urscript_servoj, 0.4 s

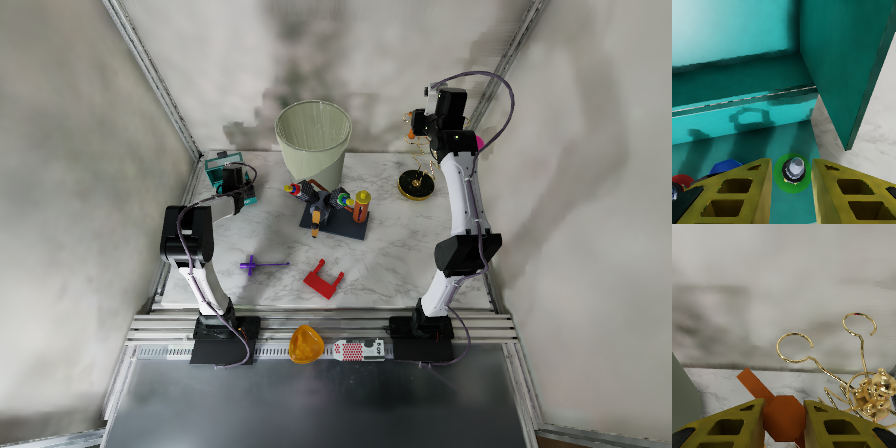R joints 4 104 120 -41 0 -1, 524 -279 407, 91 4 -42, 5 -100 1, 18. L joints 0 108 62 8 -9 -6, 509 320 93, 78 14 -61, 17 -99 0, 19. Camera -172 -11 952, 51 -2 -86, 0 -100 2
servoj([0.0667, 1.8083, 2.0991, -0.7198, -0.0026, -0.0192]) # right
rq_move(206) # right
servoj([0.0013, 1.8917, 1.0888, 0.1415, -0.1559, -0.1022]) # left
rq_move(202) # left

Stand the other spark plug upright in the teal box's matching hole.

servoj([0.0659, 1.8779, 2.1399, -0.7806, -0.0056, -0.0198]) # right
rq_move(255) # right
servoj([-0.0056, 1.7791, 1.0350, 0.0772, -0.1634, -0.1071]) # left
rq_move(204) # left
